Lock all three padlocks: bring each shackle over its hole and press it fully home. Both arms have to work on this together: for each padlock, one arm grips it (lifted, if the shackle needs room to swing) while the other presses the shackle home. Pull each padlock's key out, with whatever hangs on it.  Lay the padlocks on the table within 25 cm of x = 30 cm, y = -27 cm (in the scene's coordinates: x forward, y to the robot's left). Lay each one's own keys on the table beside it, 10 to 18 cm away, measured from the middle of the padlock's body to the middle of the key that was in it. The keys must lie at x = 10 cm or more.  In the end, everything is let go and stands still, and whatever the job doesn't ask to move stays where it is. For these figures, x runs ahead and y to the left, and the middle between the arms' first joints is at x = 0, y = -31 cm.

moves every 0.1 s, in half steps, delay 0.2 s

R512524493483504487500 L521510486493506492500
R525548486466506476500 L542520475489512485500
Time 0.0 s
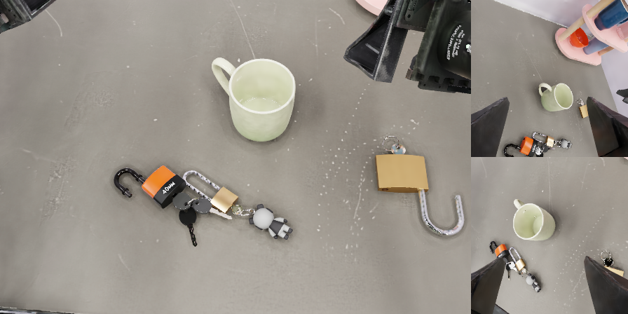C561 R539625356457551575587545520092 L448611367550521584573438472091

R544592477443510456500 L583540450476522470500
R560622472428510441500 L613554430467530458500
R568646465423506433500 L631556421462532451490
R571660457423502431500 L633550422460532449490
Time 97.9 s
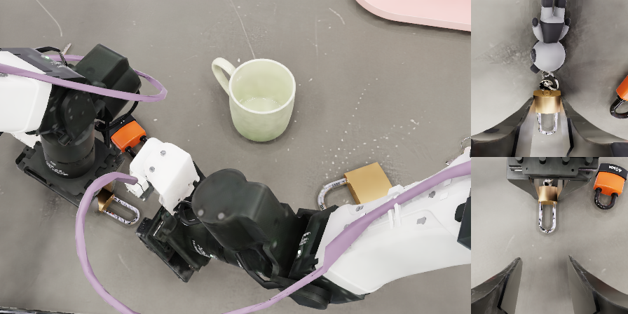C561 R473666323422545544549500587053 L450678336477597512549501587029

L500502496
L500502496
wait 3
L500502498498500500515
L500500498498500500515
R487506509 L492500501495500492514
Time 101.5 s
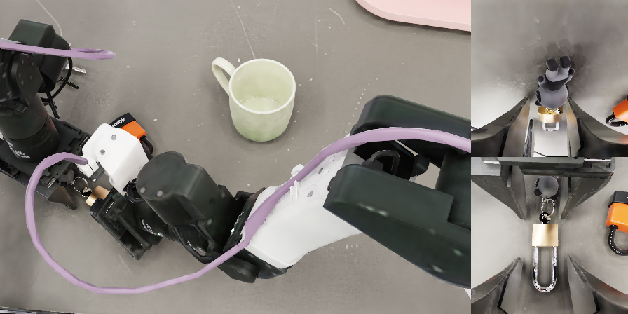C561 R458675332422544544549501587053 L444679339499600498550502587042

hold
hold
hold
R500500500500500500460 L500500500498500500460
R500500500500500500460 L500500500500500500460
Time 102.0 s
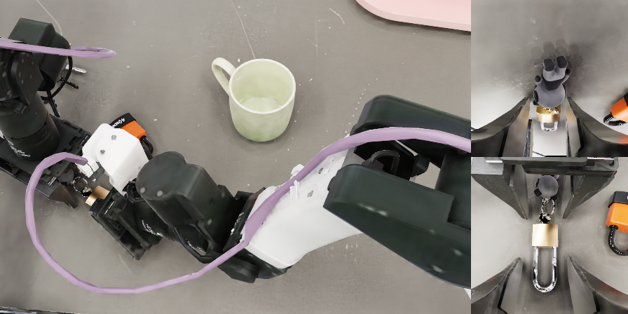C561 R458675332422544544549501587053 L444679339499600499550501587042

R500500502500500500460 L500500500500500500471
R500500500500500500477 L500500498500500500478
R500500500500500500477 L500500498498500500478
R500500500500500500477 L500500498498500500478
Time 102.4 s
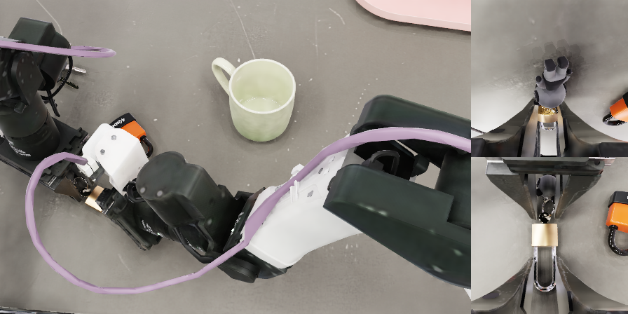C561 R458675332422544544549501587025 L444679340500600499550501587023

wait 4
L494500504
L488500507
L477500512
L463500517
L448500526
R504504498 L432500533502504506490
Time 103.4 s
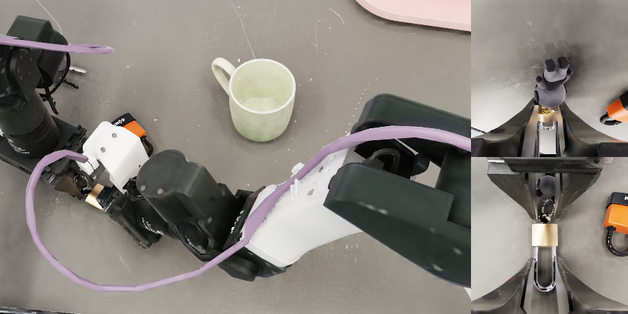C561 R457675333421543545550501587025 L444679340503600497548501588023

R508510495 L411500544505506510490
R514516495497502492490 L388500556509506515490
R520524495497502490490 L367496572514506521490
R528536492495502484490 L346494585518506529490
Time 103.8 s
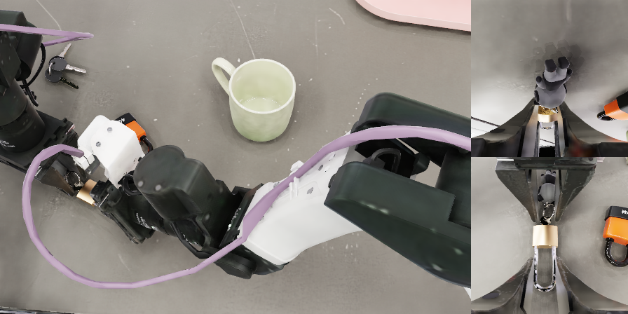C561 R454671334419537545549502587025 L441677341514599490548502588023

R533534490495502484529 L361500578516508529484
R522502494497502492529 L403514541503514520500
R529476490497502492528 L447518510497516512500
R527436490 L468516498497514508500
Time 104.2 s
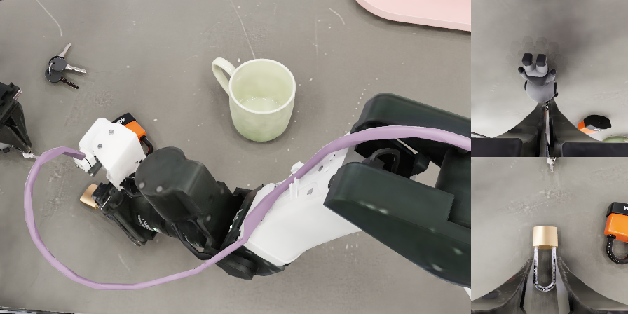C561 R457675333421543544549501587050 L420677355503600500544498590004

R527412488 L477510494498510506498
R521400490504502506500 L481508493498508506498
R514426493504502506500 L483508493498506506498
R510462493 L485508493498506506498
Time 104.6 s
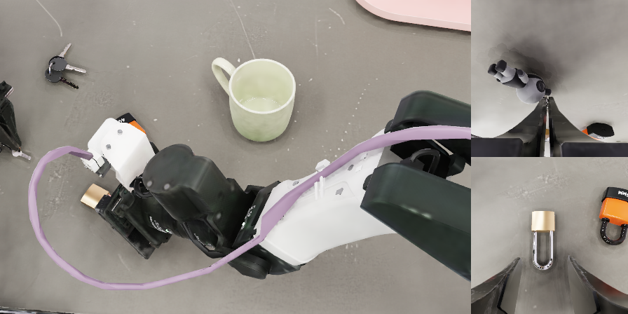C561 R462667331422545544549501587053 L419678356503600499547500588003

R506488494 L485508493498506506498
R503494492 L487508493498504506498
R500488494 L488508495498502506498
R498486496 L492508495
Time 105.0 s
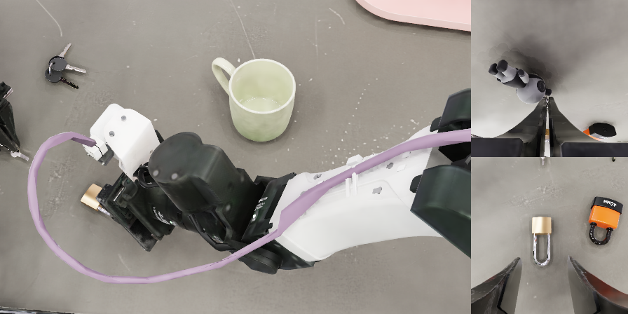C561 R463664331422545544550500587053 L418678355503600499549500587003

R496484496 L496506496
R496484496 L498506496
R496484498 L500506496
R498486500 L502504496
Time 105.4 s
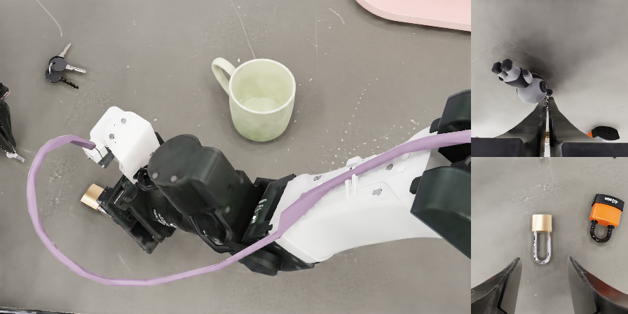C561 R463664330422545544550500587053 L417678355500600499550501587003

R498492502 L502504496
L502504496
L502504496
L502504496
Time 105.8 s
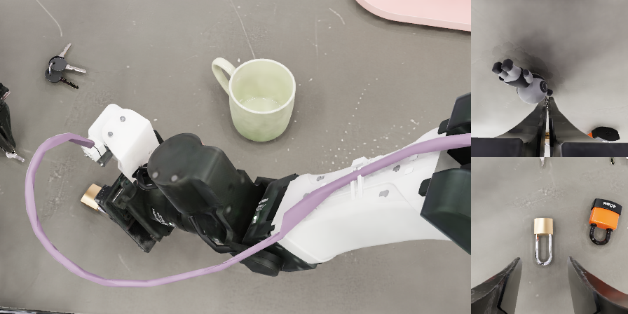C561 R463662330422543545550500587053 L417678355500600499550501587003

L502504496
L502504496
L502504496
R510486495 L502504496500500500522
R521470490 L502504496500500500522
R543438481 L502494496498500500519
R556410474 L504478498
R556408472498500500519 L504444500
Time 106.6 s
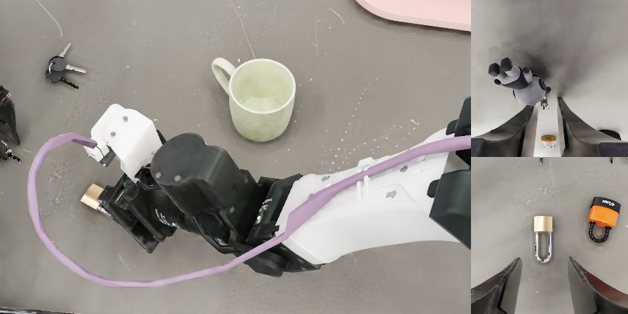C561 R465659329422544545550500587053 L416679355499600499550501587024

R552424472498500496519 L504410500
R537474479495500490532 L504374494
R525516482493500486520 L507348483
R515536489493500486515 L513344453
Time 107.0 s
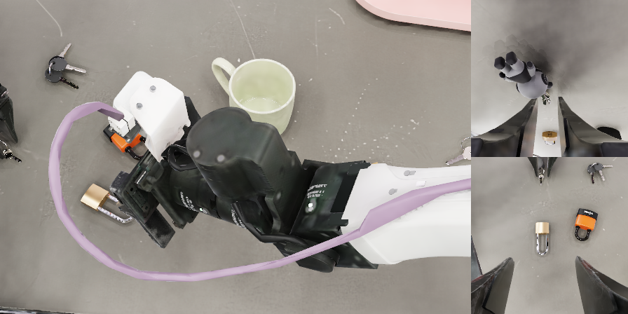C561 R472640327419537546550501587076 L416674356499600497550503587024

R509534491493500488500 L517352425
R506528494495500492500 L520378412496500494532
R504522494495500492500 L520396414494500494532
R502520496498500494500 L518426441496502494540
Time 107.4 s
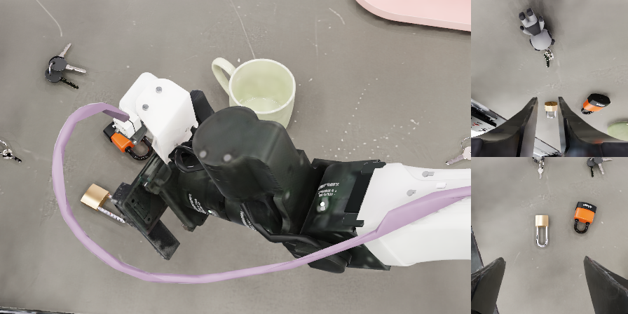C561 R474643326421541545550500587091 L416654349498600501549500587043

R500516496 L515448463496502494538
R500512498 L513464479498502494532
R500510500 L511468487500500494515
R500504500 L509468491
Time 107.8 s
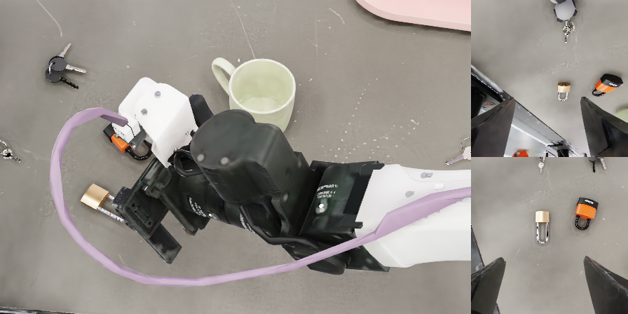C561 R474644325422543545550500587091 L417649344498600498549503587091

L510470495
L510474497
L510482495
L510488495
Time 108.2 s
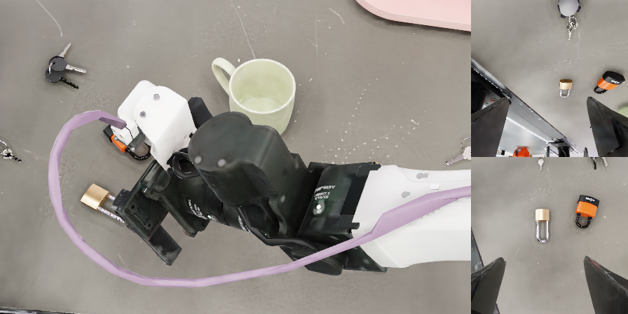C561 R474645325422544545550500587091 L417647344498600498549503587091

L508494497
L504498502
L502502504
L500502504
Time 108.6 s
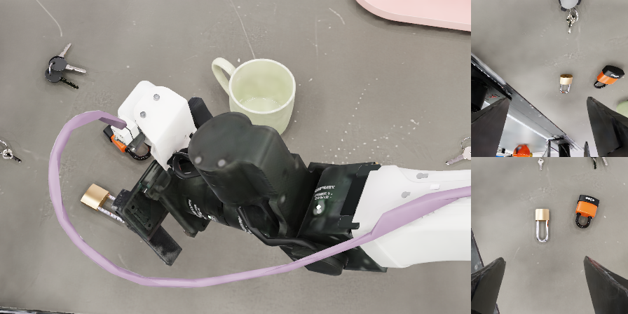C561 R474645325422544545550500587091 L418645342500600498549502587091

L498502504
L498502504
L498502504
L498502504
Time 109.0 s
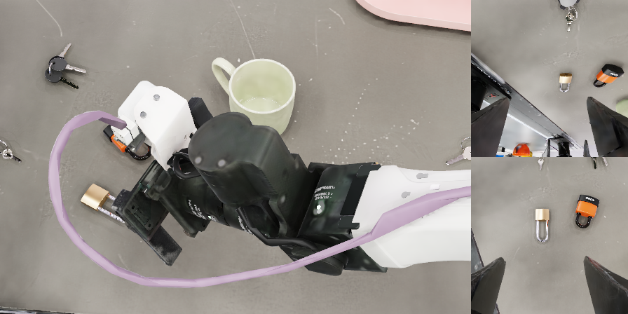C561 R474645325422544545550500587091 L418645342501600498549501587091

L498502504
L498502504
hold
hold
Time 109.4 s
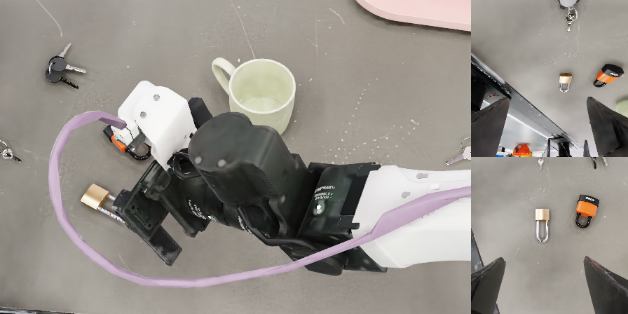C561 R474645325422544545550500587091 L418645342501600498549501587091

hold
hold
hold
hold
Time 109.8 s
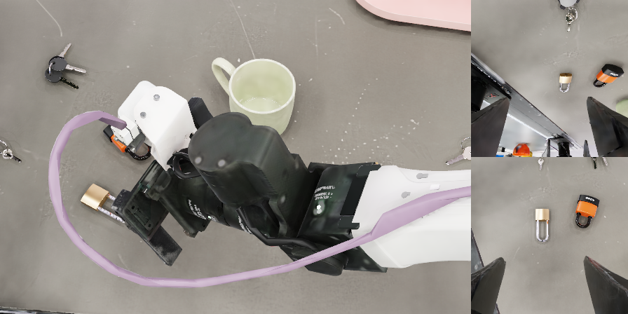C561 R474645325422544545550500587091 L418645343500600498549501587091

hold
hold
hold
hold
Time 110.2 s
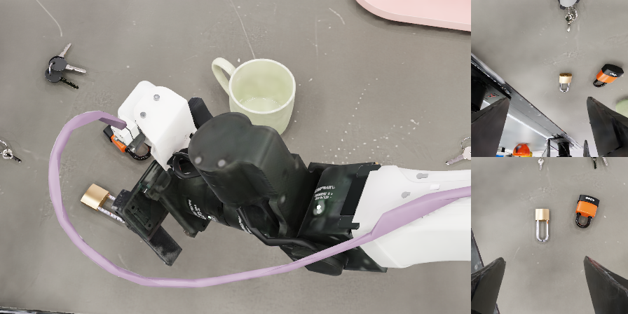C561 R474645325422544545550500587091 L418645343500600498549501587091

done
